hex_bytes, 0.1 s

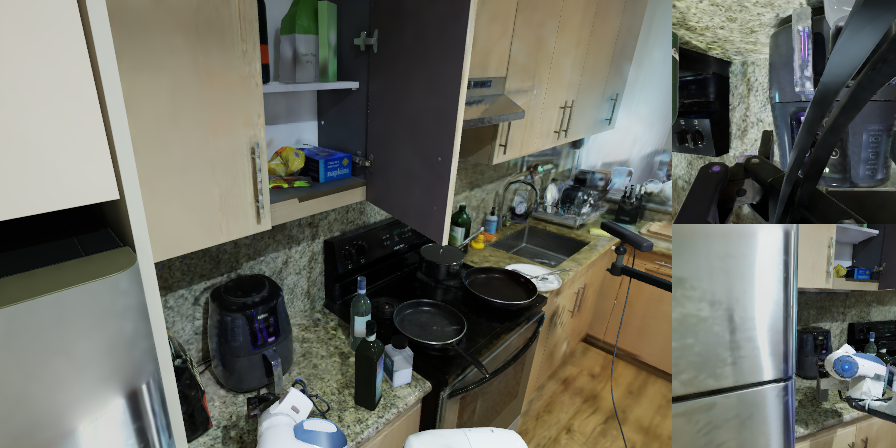R -159 806 802, -17 35 92, -98 0 -18, 84. Camera 1019, 0 38 93, 100 0 0

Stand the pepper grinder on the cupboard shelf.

8358207E17FB7CC7F60BB
